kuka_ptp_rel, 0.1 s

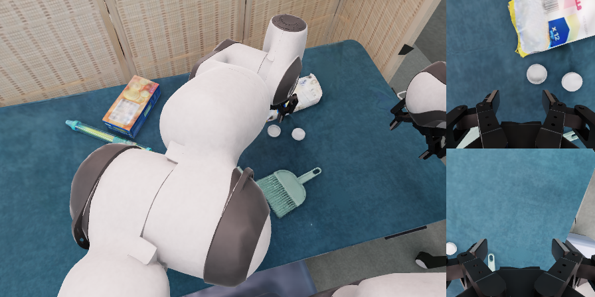R joints -19 -21 -20 -155 -10 134 3, 306 -487 203, 0 0 -100, -98 -20 0, 85. L joints -38 44 -5 -81 4 125 -76, 536 -239 98, -1 0 -100, -23 -97 0, 57. Camera 95 51 840, 46 -16 -87, -33 -95 0

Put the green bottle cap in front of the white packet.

R: PTP_REL {A1 0.08, A2 0.02, A3 -0.08, A4 0.01, A5 -0.03, A6 0.01, A7 0.01}
R: GRIP(85.0)
L: PTP_REL {A1 1.56, A2 -1.83, A3 0.85, A4 -3.35, A5 -0.13, A6 1.63, A7 2.54}
